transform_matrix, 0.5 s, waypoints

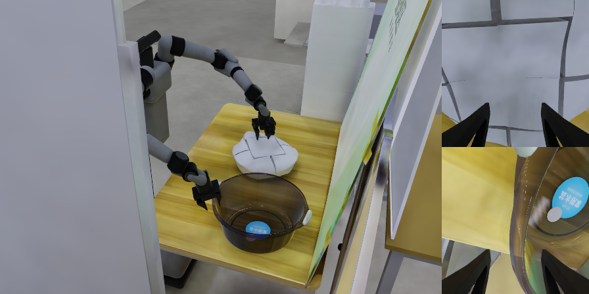R 450 -405 165, 25 13 -96, 83 48 28, 49. L 503 121 167, 0 0 -100, -85 -53 0, 50. Camera 889 -1511 1250, -28 77 -56, 94 34 0
right matrix: -0.493 0.833 0.252 0.450 0.870 0.475 0.131 -0.405 -0.010 0.284 -0.959 0.165; gripper: 0.049
left matrix: 0.525 -0.851 0.003 0.503 -0.851 -0.525 -0.004 0.121 0.005 0.000 -1.000 0.167; gripper: 0.050

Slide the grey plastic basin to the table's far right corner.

right matrix: -0.503 0.831 0.238 0.392 0.864 0.484 0.137 -0.413 -0.001 0.275 -0.961 0.224; gripper: 0.050
left matrix: 0.529 -0.848 0.005 0.458 -0.848 -0.529 -0.002 0.141 0.004 -0.003 -1.000 0.241
